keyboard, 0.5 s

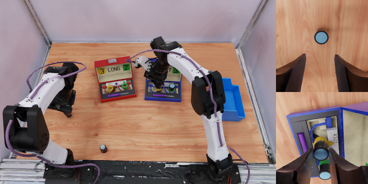R 77 861 591, -35 93 7, 23 2 97, 29. L -331 839 445, -43 90 1, 2 0 100, 50. Camera 942, -2 85 53, 100 2 0

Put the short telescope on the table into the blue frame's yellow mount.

R> d2 w2 e20 x10
